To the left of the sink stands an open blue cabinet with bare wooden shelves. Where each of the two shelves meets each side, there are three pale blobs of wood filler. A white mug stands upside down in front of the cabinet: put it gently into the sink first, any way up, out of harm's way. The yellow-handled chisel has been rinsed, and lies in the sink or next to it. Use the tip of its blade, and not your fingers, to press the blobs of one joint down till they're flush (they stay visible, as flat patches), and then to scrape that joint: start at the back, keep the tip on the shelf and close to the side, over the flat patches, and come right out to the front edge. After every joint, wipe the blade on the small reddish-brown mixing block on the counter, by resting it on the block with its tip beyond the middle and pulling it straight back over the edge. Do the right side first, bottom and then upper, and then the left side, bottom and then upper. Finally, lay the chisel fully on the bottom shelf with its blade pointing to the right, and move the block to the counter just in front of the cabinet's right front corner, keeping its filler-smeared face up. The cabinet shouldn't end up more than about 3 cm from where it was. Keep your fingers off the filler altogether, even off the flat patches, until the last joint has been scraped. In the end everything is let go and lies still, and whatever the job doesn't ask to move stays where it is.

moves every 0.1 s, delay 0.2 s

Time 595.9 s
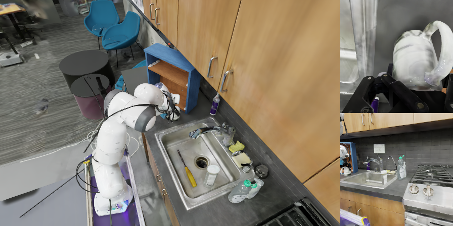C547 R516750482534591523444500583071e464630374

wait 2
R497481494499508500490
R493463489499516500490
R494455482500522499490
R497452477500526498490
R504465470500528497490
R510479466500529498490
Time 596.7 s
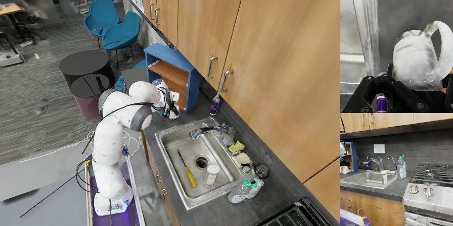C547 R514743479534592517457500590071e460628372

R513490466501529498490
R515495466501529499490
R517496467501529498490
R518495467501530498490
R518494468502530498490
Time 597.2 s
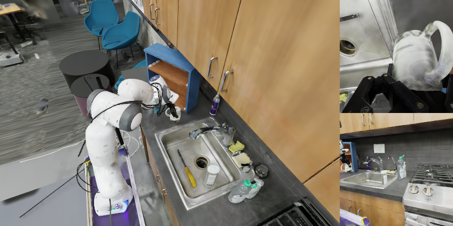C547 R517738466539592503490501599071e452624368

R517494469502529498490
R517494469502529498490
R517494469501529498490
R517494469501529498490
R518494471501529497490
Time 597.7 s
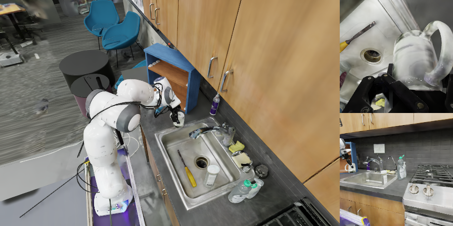C547 R522739453537592489526501597071e451623367

R520495474501529497490
R521496476501530498490
R523497480501530498490
R525499483501530498490
R526502487501529499490
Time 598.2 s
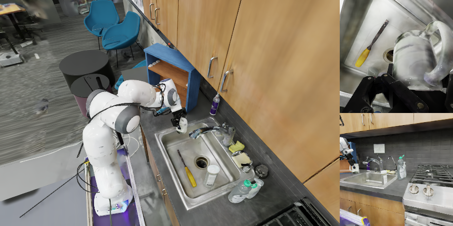C547 R526739440532592476558501582071e452623366

R526505490501529499490
R527507491501530499490
R528508491500530499490
R527516491500530500490
R527524492500530500490
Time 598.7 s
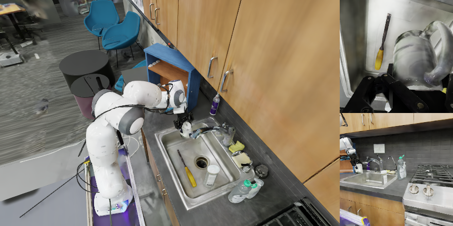C547 R532740431523591466583500556071e456625367

R522536497500524500490
R518545501500519499490
R514548504500514499490
R513547507500510499490
R515542509501507498490
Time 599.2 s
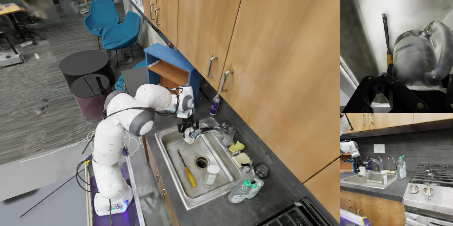C547 R536752425509591460596502528071e466630370

R516535510501505497490
R516529510500504496490
R516523510500502495490
R516519510500501495490
R516516510500501495490
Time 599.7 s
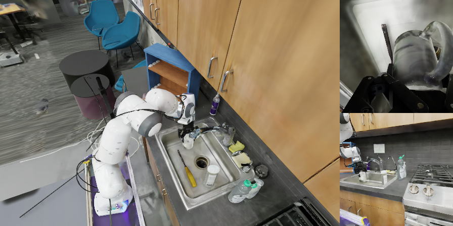C547 R536765425505592460598504521071e473635373

R516515509500500496490
R516514509500500496490
R516514508500500496490
R515515508500500496490
R515512508500500495490
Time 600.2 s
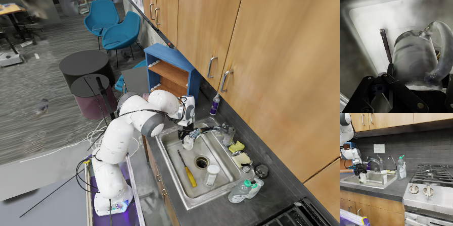C547 R536769425505592461598504521071e475637375

R515509508499500495490
R515507508499500495490
R515505508500500496490
R515504508500500496490
R515504508500500496490
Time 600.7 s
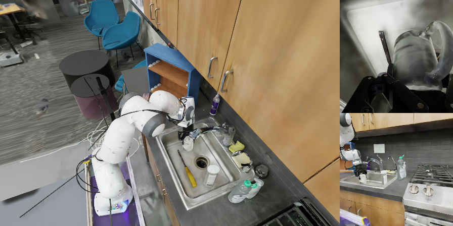C547 R536771426505592460598504521071e476638375

R512505507500500496490
R508505505
R504503503
hold
hold
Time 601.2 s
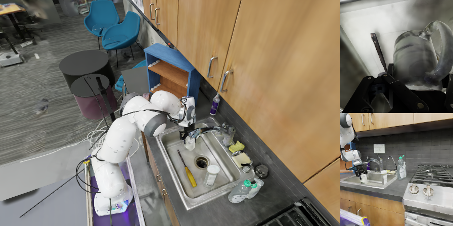C547 R540772427509591460598500521071e476639377

R499498499
R499498499
R498498499
R498498499
R498498498
R498498498
R498498499
R498498498
R498499498
R498499498
R498499498
R498499498
R499499499
hold
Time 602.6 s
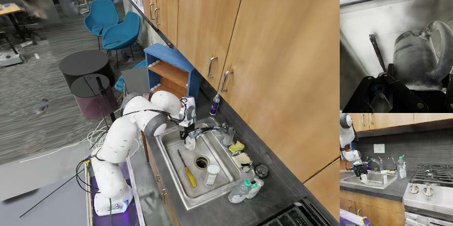C547 R540772428509591460598500521071e477640377

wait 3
R500509500
R500515500
R500516500
R501519501
R503520502
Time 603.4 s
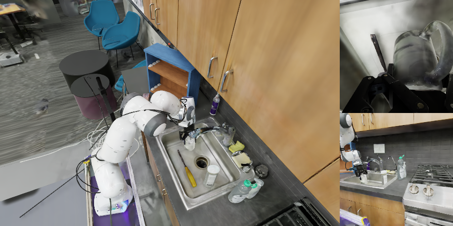C547 R539773427509592461598500521071e477640377

R503519503
R504517503
R504516503
R504515503
R504516504e504511512
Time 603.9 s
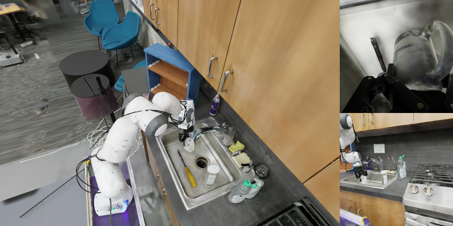C547 R539777427509592461598500522071e478641378

R504516504e503511513
R504514504
R502511504
R502509504
R502507504
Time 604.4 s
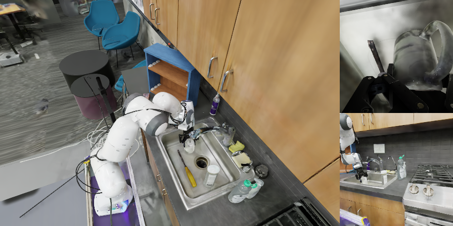C547 R539780426510591460597499522071e478642380

R502507504
R502507504
R502507505
R502505505
R502503504
R502501503
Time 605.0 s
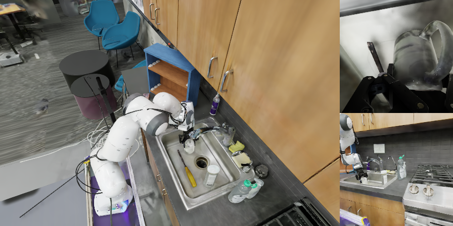C547 R539781427509591460598499522071e478643380

hold
hold
R499501498
R499501498
R499501498
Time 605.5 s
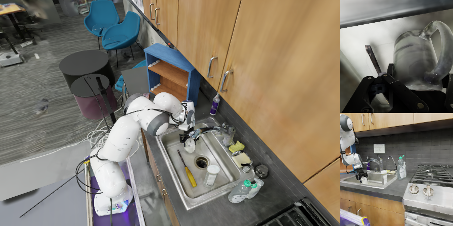C547 R540781428509592461598499521071e479644381

R499501498499500501515
R499501498499500501515
R499501498499500501515
R499501498499500501509
hold
hold
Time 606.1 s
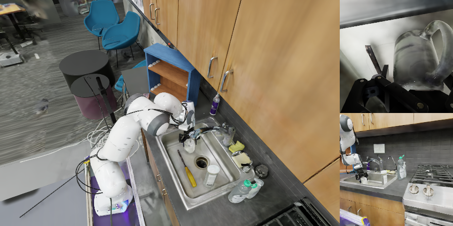C547 R540782428509591460598500521085e479644381

R500498500
hold
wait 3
R497482508
R496464515
R486450517501498500500
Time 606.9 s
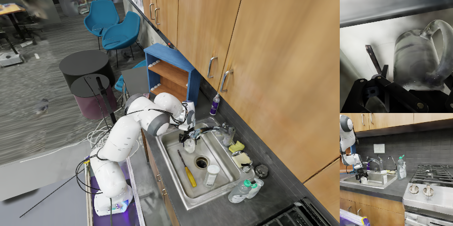C547 R540782428508591460598500521085e479644381

R476442514503496500500
R464451501504494501494
R456463488504493502494
R451474476504492502500
R461484476504494501500
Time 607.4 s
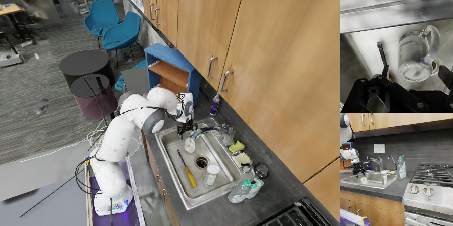C547 R535767435508592463597501524081e473638379

R463486474506493501496
R463487473507492501500
R459485470508491502500
R467487475507493500500
R471487468509491501492
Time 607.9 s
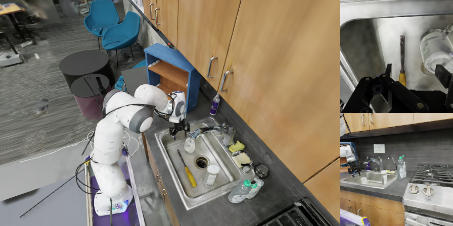C547 R521761429507594466594505533075e462629372

R474488462511488501492
R476490458511487502494
R481491450511486502494
R485491446512485502494
R490493450511486501495
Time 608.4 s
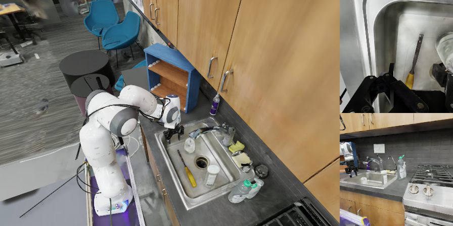C547 R511758420504597477589507545066e449622362

R498494448510487500495
R504495447510488499495
R508497446510488500500
R506498458507492499500
R510499459506494498500
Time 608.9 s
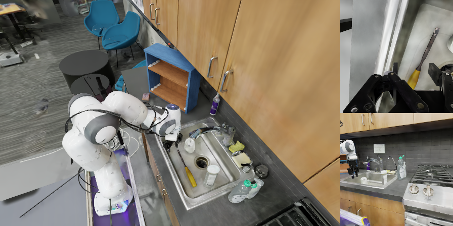C547 R509756403501600490578506562055e437618352

R515500460505495498500
R520501456505494499500
R516502463504496498500
R519503464504497498500
R520504465504497498500
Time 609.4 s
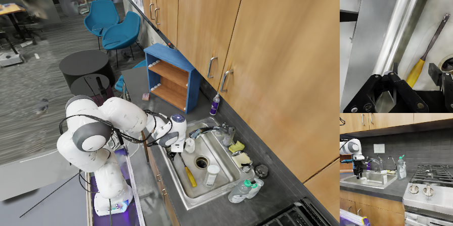C547 R514755390499600495573504568055e434618348

R521504464504497499500
R519505468503497499500
R520507474
R521508481
R521508486
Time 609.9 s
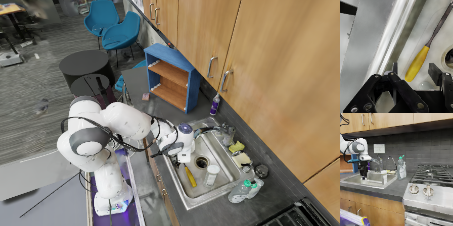C547 R521756378498600500569501572055e436618346

R520508488
R518508489
R516507490
R515507490
R515506490
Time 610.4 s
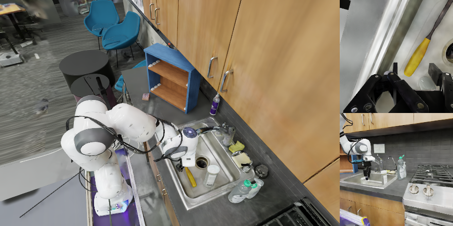C547 R526757375498600500569501573055e440618346

R515506490
R512505491
R510505492
R507504493
R506504494
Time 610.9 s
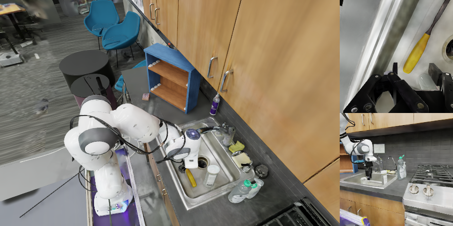C547 R529758373498600500569501573055e443618347

R505503494
R505503494
R504503495
R502503496
R500502498
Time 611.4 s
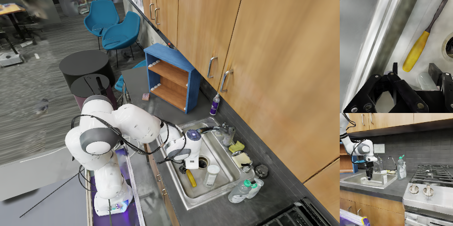C547 R531758372499600500569500572055e444618347

hold
hold
R498499500
R498499500
R498499500
R498499500
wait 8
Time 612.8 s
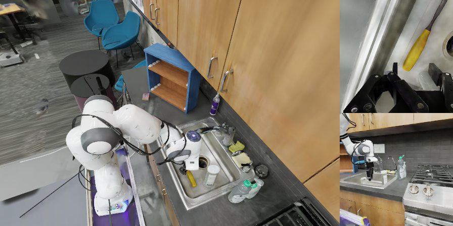C547 R531759372500600500569500572055e444619347

hold
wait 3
R506513499
R512525498
R517537499
R520547500500502501500
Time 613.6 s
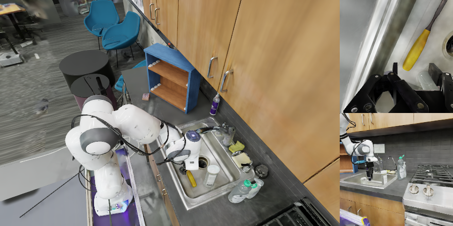C547 R531759372501600500569499572055e446619348

R521550505500506501500
R522550510500509502500
R520546514500515502500
R516543517500519502500
R511539519500524501500
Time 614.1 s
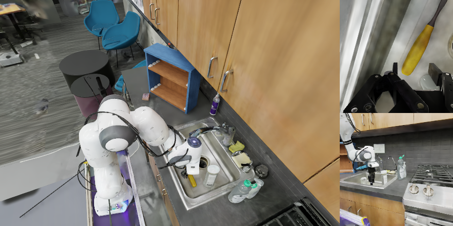C547 R534772371501600500573499569055e458622353

R507536519500527501500
R506527516500520501500
R506524512500516500500
R507522508500512500500
R507522506500511500500
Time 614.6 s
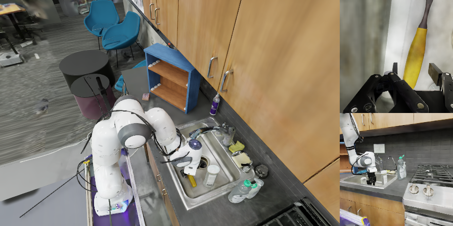C547 R535783376500600500587500549055e468628358

R507519505500508500500
R507518506500507500500
R507517506500506501500
R506517506500505501500
R506518506500505500500
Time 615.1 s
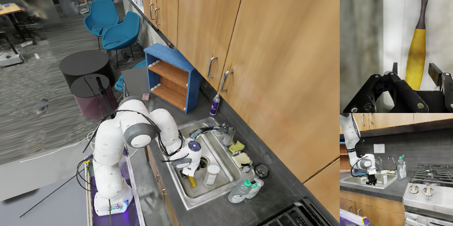C547 R536788376500600500591500541055e472630360

R506518506500505500500
R506516505500504500500
R506513505500503501500
R506510505500503500500
R506509505500503500500
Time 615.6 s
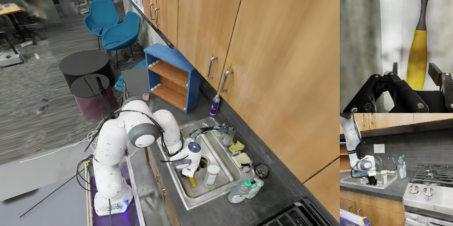C547 R536791377500600500592500539055e475632362

R506508505500503500500
R505508505
R505507504
R503506503
R502503501
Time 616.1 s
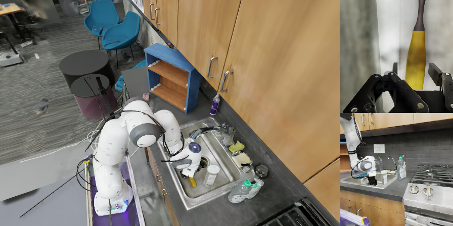C547 R536792377500600500593500537055e476633362

hold
R501499498
R500498498
R500498498
R499498498
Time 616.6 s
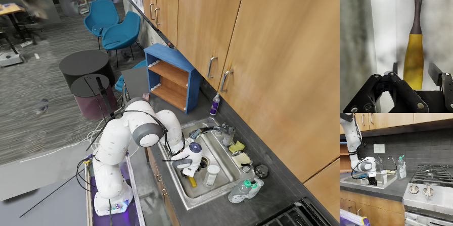C547 R537794378500600500593500536055e477634364

R499498499
R499498499
R499498500
R499498500
R499498500
R499498500
R499498499
R499498499
R499498499
R498499499
R498499499
R498500499
R498500499
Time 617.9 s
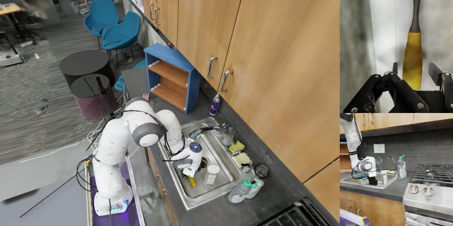C547 R538793378500600500593500536055e477634364

R498500499
hold
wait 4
R500500500500500500460
R500500500500500500460
R500500500500500500460
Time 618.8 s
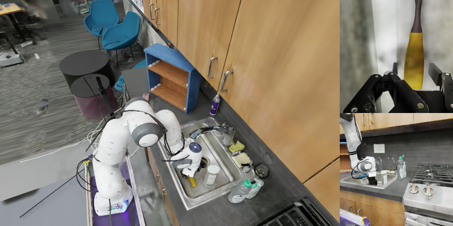C547 R537793378500600500593500536052e477634363

R500500500500500500460
R500500500500500500468
R500500500500500500468
R500500500500500500468
hold
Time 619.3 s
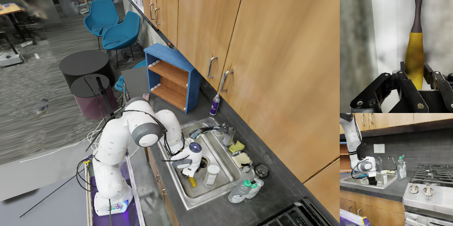C547 R537793378500600500593500536032e476634363

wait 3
R500486498500497500490
R501471496499495500490
R498459490497492499490
R495451485496490499490
R489448482496490498490
R484449481496491498490
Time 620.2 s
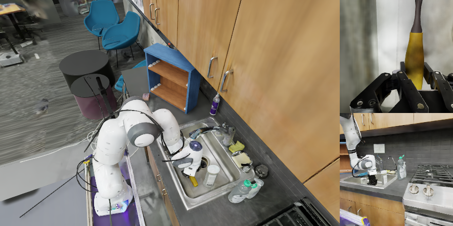C547 R538788376501600498591500542032e472631361

R480449484497495499490
R478448486498498499490
R476444493499501500490
R473439499500503500490
R468439512501504500490
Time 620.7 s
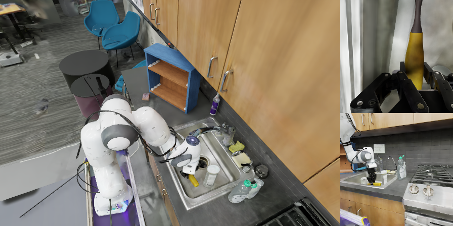C547 R533769368504600493586501551032e453621351

R464441523502505500490
R465457535503505500490
R467473542503504500490
R470485546502504500490
R478494537502504501490
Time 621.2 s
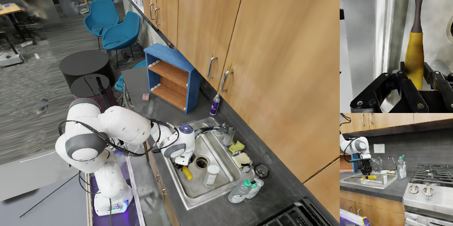C547 R524752373503600493588500548032e434618342

R480496539502504502490
R480496541502504502490
R478495546502504502490
R482495539502504502490
R482495541502504502490
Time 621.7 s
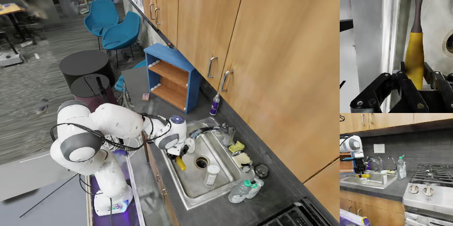C547 R515750386504600494589499546032e429618340

R483495543502504502490
R481494549502504502490
R486494543502504502490
R486495545502503502490
R487496547501503503490
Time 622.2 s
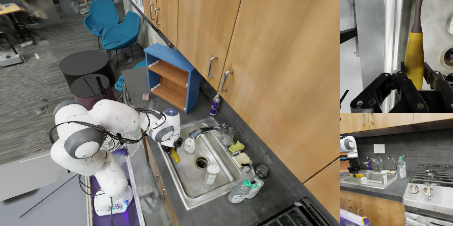C547 R508750399504600496590499544032e429618342

R485498553501504503490
R488499546501503503490
R488500549501503504490
R488501551501503504490
R487501556501503504490
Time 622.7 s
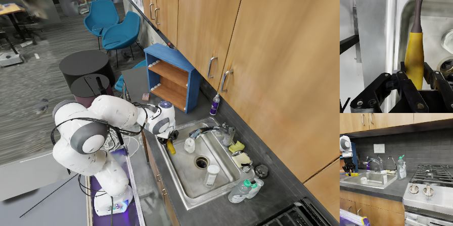C547 R502749412504600497591497542032e430617344

R489501549500503504490
R488502550500503504490
R487502552501503504490
R485501557501503504490
R487501549501503504490
